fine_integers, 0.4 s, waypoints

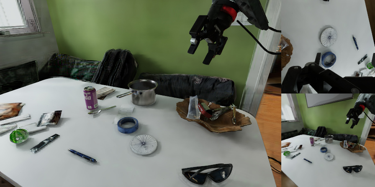R 505 129 325, 11 48 -87, 11 86 49, 88. Camera 245 576 441, 70 -57 -42, -64 -77 -3
50547,12872,32497,2092,29582,7706,8755

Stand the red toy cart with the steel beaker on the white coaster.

54504,-871,19095,7973,27787,8585,8755
